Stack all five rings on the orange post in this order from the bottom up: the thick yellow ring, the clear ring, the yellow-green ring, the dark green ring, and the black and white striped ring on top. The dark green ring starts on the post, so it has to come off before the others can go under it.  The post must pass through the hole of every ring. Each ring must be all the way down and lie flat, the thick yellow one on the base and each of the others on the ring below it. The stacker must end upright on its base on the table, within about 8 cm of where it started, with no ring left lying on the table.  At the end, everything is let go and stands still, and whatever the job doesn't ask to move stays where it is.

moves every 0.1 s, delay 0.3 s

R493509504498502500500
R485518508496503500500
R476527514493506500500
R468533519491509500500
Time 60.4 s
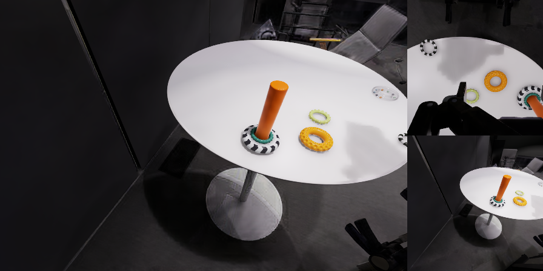C547 R611520319499600498411498455088e660438212

R464535523489510500500
R462535526487512500500
R462534528486512500500
R463532529486513500500
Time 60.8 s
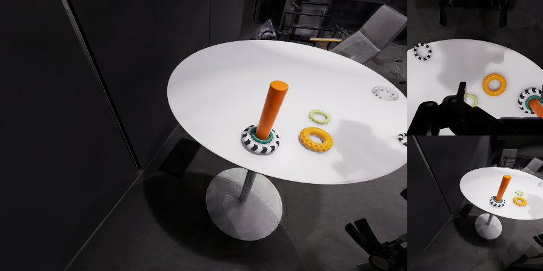C547 R606529322500600491408496460088e656435221

R463532530486514500500
R462532529485514500500
R466528526486513499500
R466527524484513499500
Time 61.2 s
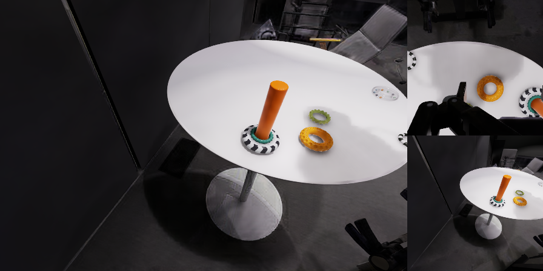C547 R598539328498598478405492471088e647434239

R466527523483514499500
R470522520484513499500
R470524521483513499500
R470525522482514499500
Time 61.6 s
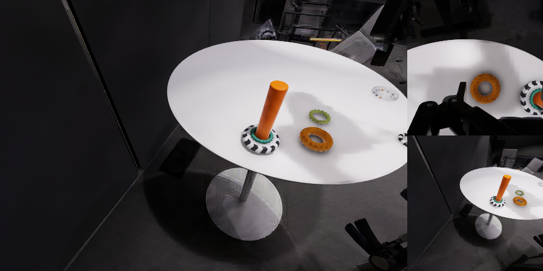C547 R589548335495594466402489484088e639437257

R473521520484513499500
R472524522484514499500
R471526522483514499500
R473522519484513500500
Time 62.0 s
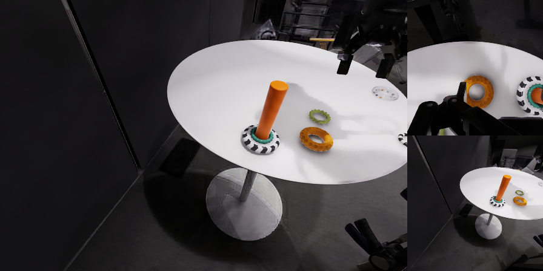C547 R581557341491588454401488498088e633444272

R471525519484513500500
R469527519483514499500
R471524517484513499500
R468527516484513499500
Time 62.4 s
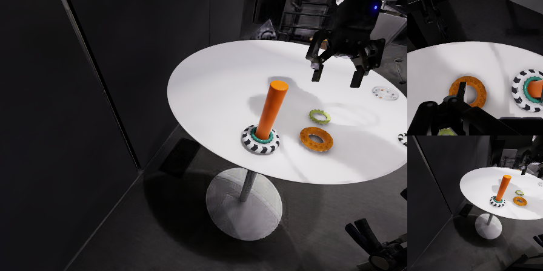C547 R574565346485582445401489511088e628454285

R466528515484513500500
R465528514483513500500
R464530510484512500500
R464531508484511500500
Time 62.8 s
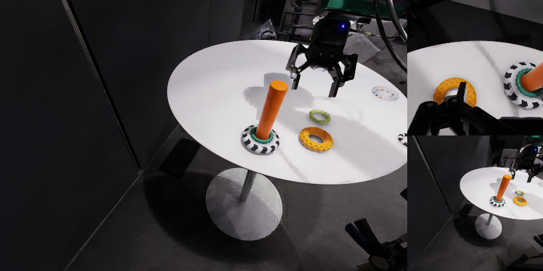C547 R566574349478574437403492524088e624466296

R466529505486511500500
R473521504488509500500
R477516501490507500500
R481510499492506500500
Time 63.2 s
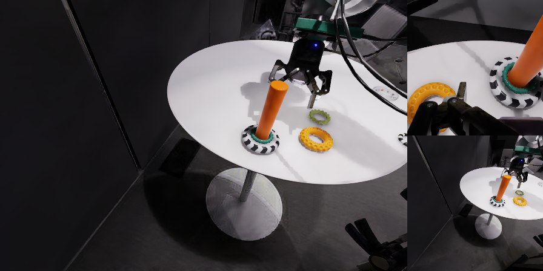C547 R557584351471566430406496535088e621479303

R483507498493505500500
R485505497494504500500
R487504497494504500500
R488503496495503500500
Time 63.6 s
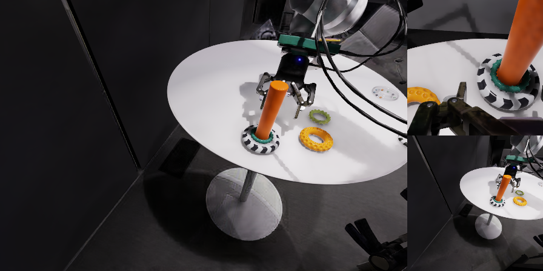C547 R551591351468562428408498539088e619488307

R489503496495503500500
R490503496495503500500
R490503497496503500500
R491502497496503500500
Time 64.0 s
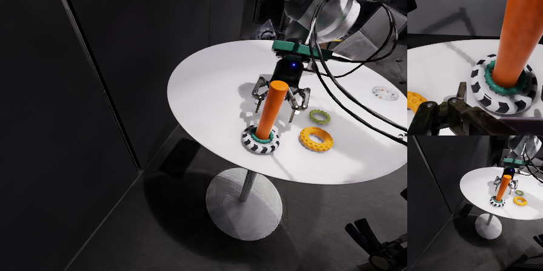C547 R548593350467560427409498540088e619491308

R492500498496503499500
R493499499497503499500
R494497500497503499500
R495497500498502500500
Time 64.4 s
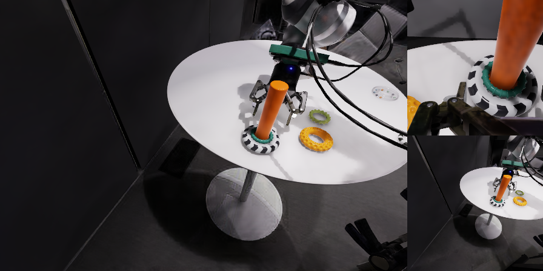C547 R547595349466558426409499541088e618493308

R496497500498502500500
R496497500498502500500
R497497499498502499500
R498498499
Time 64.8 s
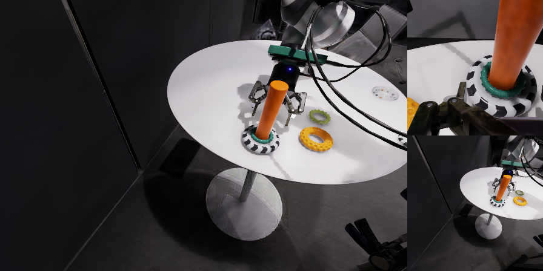C547 R546595349465558426409499542088e618493308

R499499499
hold
hold
hold
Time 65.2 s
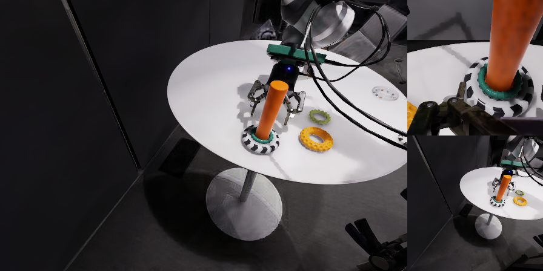C547 R545595349464558426410500544088e618493308

hold
hold
R498505496
R496510493
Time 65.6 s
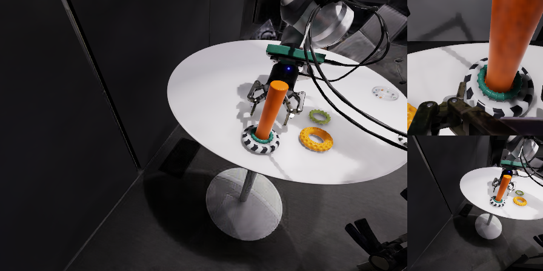C547 R545595349465557426410500543088e618494308

R496510493
R495511491
R494511491
R494510491
R495510491
R496508493
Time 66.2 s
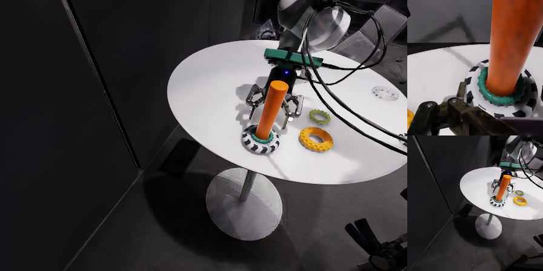C547 R544597346465556425410501543088e617495308

R497507493
R497506493
R496506492
R497505492
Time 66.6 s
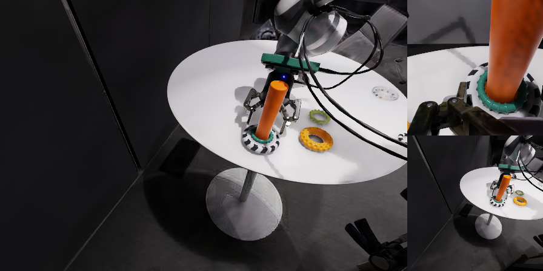C547 R543598344466556424409502542088e616495308

R498503494
R500502496
R501500498
R502500499
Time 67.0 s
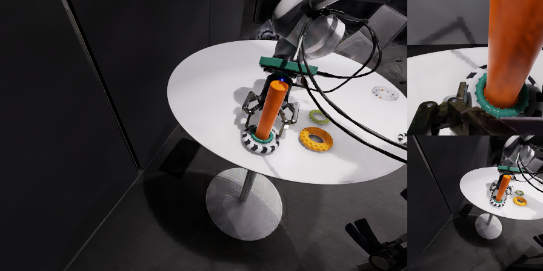C547 R541600342466555424410502543088e615495307

R502500499
R502499497
R503499495
R504500494
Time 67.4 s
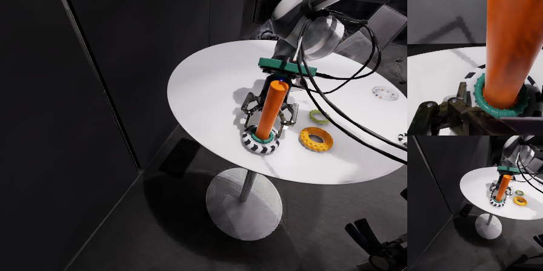C547 R541600343465557425410502544088e615494307

R503501495
R502502497
R501502499
hold
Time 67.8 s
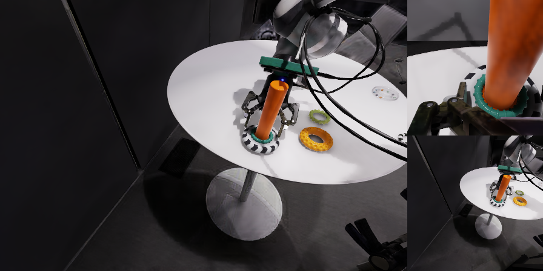C547 R541599342465558426410501544088e615492307

hold
R499500502
R499500502
hold
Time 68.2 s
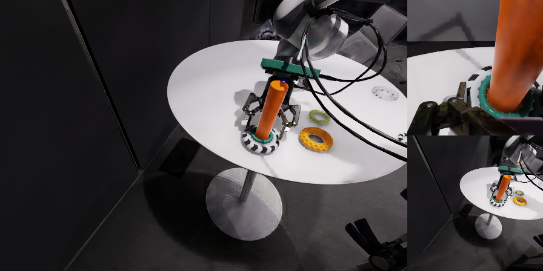C547 R542600342465557426410500544088e615492306

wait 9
R500501500499500500460
R500501500499500500460
R500501500499500500460
R500500500499500500460
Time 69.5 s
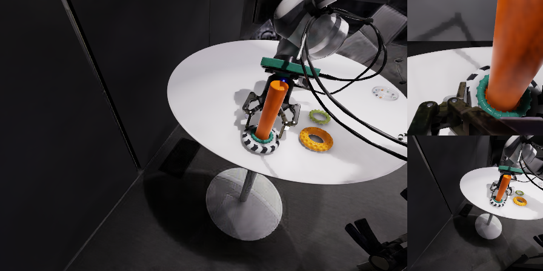C547 R541600342464558426410500544085e616492306

R500500500499500500460
R501500499499500500460
R502487498499500500460
R503475498
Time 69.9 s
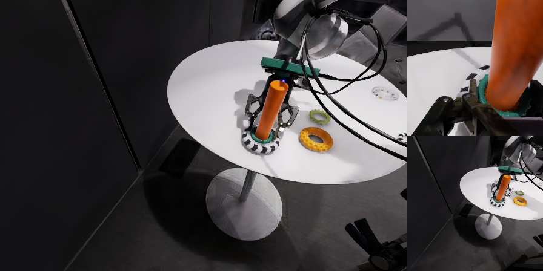C547 R541600342464557426410500544066e616492307

R503453497
R504434496
R505419495
R506412493
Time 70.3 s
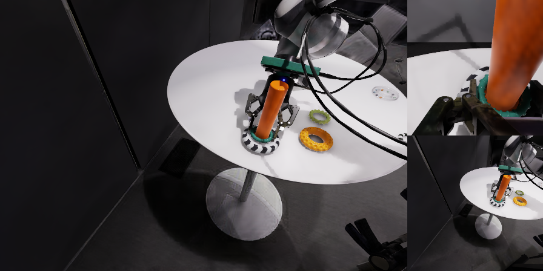C547 R541597342464556426410499543065e616490306

R507412491
R508414489
R509425490
R510434491499502497490
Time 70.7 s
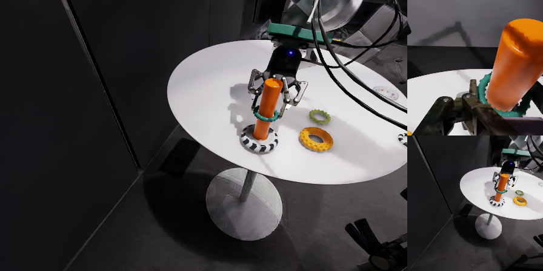C547 R541575344464556426409498542065e619481303

R518452502499504498490
R525466513499506498490
R523480513499506498490
R526493519498507498490
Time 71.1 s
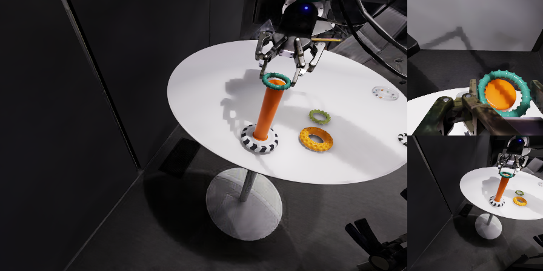C547 R542554345464557426409498542065e622472299

R525502523498508498490
R525507526499509498490
R521518527499510498490
R517528527499511499490
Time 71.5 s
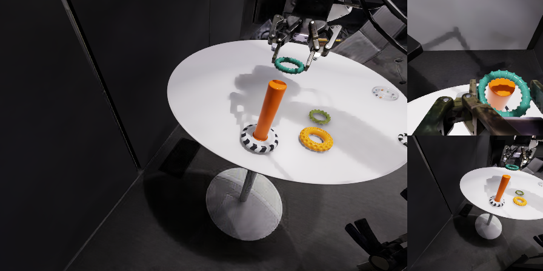C547 R550551351460557428412498548065e626470300

R513535526499511499490
R508542523500512499490
R505546520501512499490
R503548518502512499490
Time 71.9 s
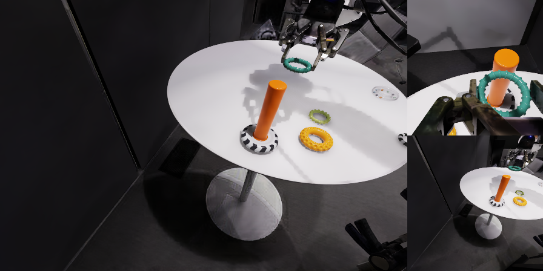C547 R557557358454555431417500556065e629473303

R502534511502509499490
R502535508502509499490
R502537508503509499490
R502543508503510499490
